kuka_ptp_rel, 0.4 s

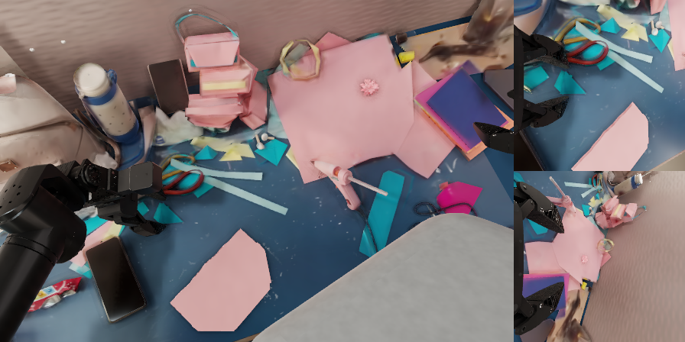R joints 3 -7 -47 -129 33 46 93, 377 -447 234, 75 30 -59, 38 -93 0, 92. L joints -42 43 -61 -77 -5 9 -67, 441 180 8, -9 -41 -91, -97 23 0, 56. Camera 151 58 873, 34 -11 -93, -31 -95 0

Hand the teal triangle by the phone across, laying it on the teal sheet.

L: PTP_REL {A1 -0.08, A2 0.03, A3 0.00, A4 0.20, A5 -0.08, A6 -0.32, A7 -0.15}
L: GRIP(43.0)
